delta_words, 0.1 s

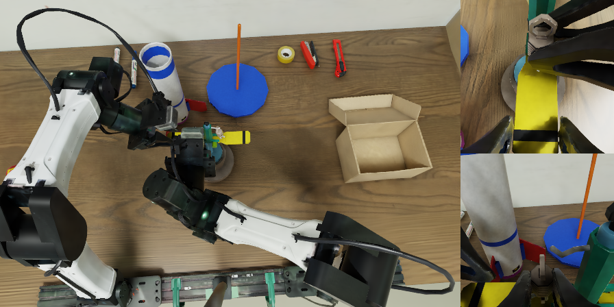R -85 628 269, -2 26 97, 100 1 2, 14. L -139 649 277, 71 71 -4, 0 -6 -100, 29. Camera 835, 0 94 34, 100 0 0

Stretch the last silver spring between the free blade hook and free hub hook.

R left 2 up 17 away 4 tipaway 1 cw 1 tipleft 4 close 14 L right 0 close 11
